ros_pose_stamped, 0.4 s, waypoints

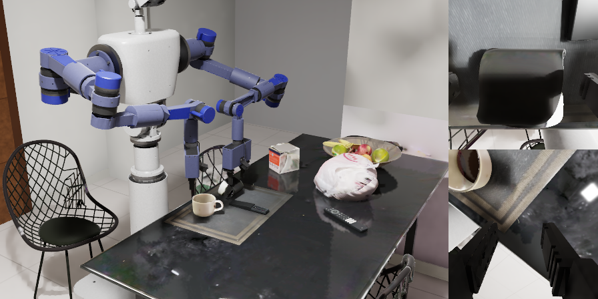R 353 -154 182, -8 9 -99, 65 -75 -12, 29. L 333 163 86, -1 0 -100, 1 -100 0, 82. Camera 1347 -1410 891, -53 78 -34, 83 56 0
right_pose: {position: {x: 0.3526, y: -0.1538, z: 0.1822}, orientation: {x: -0.936, y: -0.346, z: 0.024, w: 0.056}}
right_gripper: {position: 0.0291}
left_pose: {position: {x: 0.3328, y: 0.1631, z: 0.0856}, orientation: {x: 1.000, y: 0.003, z: -0.007, w: 0.001}}
left_gripper: {position: 0.0817}

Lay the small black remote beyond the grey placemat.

right_pose: {position: {x: 0.3517, y: -0.1513, z: 0.1824}, orientation: {x: -0.935, y: -0.349, z: 0.016, w: 0.058}}
right_gripper: {position: 0.0297}
left_pose: {position: {x: 0.3341, y: 0.1633, z: 0.1131}, orientation: {x: 1.000, y: 0.008, z: -0.005, w: 0.002}}
left_gripper: {position: 0.0820}
